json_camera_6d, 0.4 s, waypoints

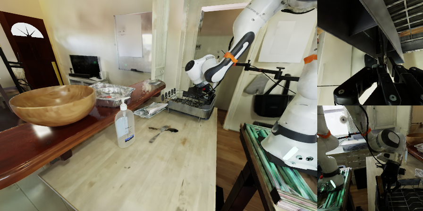R 400 -84 874, 66 44 61, -46 -40 79, 12. Camera 464, 4 -90 -43
{"arm": {"position": [0.400, -0.084, 0.874], "rotation": [-0.590, 0.805, 0.067, -0.459, -0.402, 0.792], "gripper": 0.012}}

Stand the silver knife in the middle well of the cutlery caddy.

{"arm": {"position": [0.401, -0.084, 0.874], "rotation": [-0.590, 0.804, 0.067, -0.459, -0.403, 0.792], "gripper": 0.026}}
